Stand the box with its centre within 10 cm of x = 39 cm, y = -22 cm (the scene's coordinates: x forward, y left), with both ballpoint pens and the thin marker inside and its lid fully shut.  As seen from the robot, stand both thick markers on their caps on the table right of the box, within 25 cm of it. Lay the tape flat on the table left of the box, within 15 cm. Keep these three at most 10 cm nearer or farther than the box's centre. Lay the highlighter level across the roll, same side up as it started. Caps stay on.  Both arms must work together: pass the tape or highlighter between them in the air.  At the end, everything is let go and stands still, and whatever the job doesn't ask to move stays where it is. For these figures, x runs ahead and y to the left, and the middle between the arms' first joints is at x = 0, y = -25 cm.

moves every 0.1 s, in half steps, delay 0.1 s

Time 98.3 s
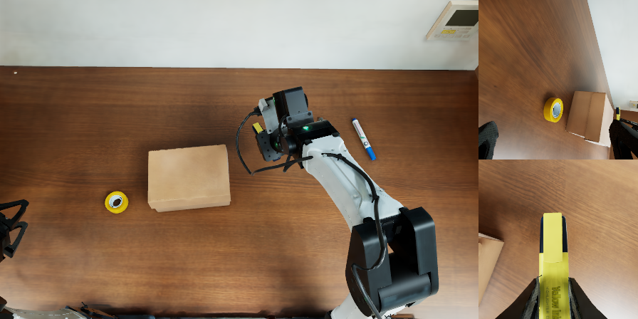C565 R518678346476586546591503542022 L384678301537549579541415534084

R455422498517508503490
R445428494517506503490
R428430485516504504490
R446432492517504505490
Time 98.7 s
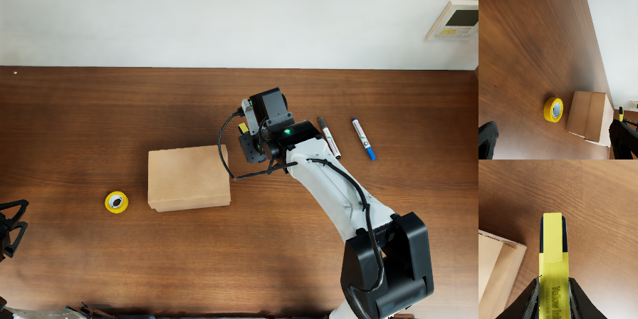C565 R509674343476585547591502542022 L384678301537549579541415534084

R449436495516506507490
R443442492516508507490
R425442488516506507490
R442446494514506505490
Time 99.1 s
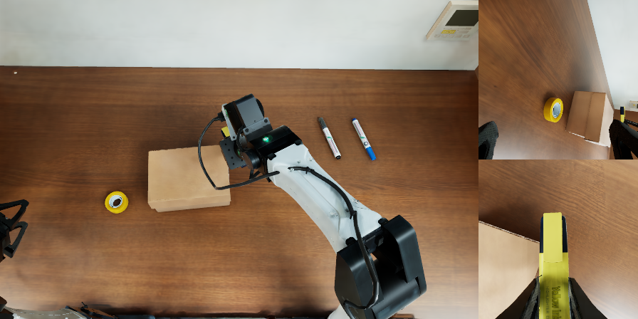C565 R498672339475584548590503543022 L384678301537549579541415534084

R446452498514506505490
R443462495511508503490
R425468488510506504490
R443472492509504503490
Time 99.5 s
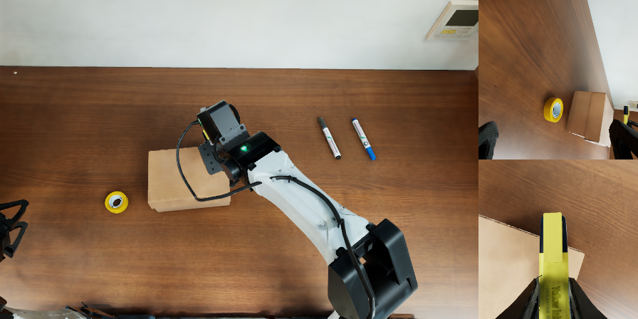C565 R487669336473582550590503544022 L384678301537549579541415534084

R448472494509506503490
R442470494509506503490
R423468487510506504490
R443470492509506506490
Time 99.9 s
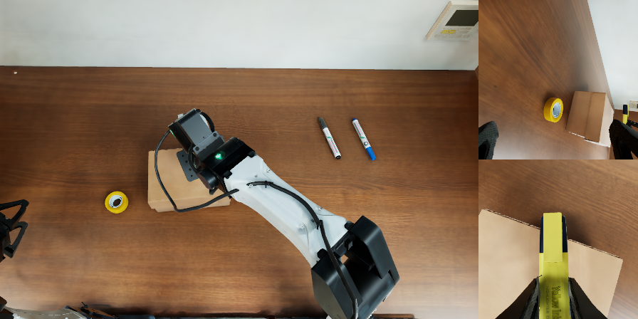C565 R476669332472582550590503544022 L384678301537549579541415534084

R445470494509506506490
R441470495510506504490
R423470487510506504490
R442472488509504503490
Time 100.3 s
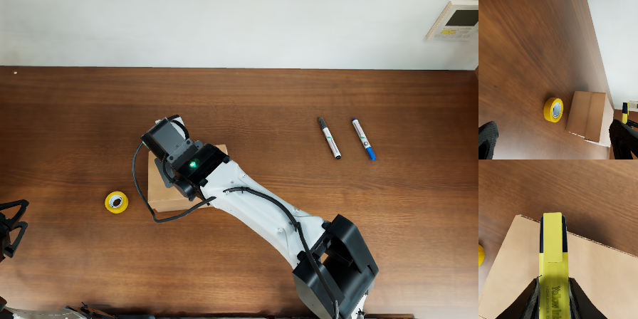C565 R465669329471581551589504545022 L384678301537549579541415534084

R443470492507506504490
R439468494509506506490
R422466488510506507490
R442472488509504506490
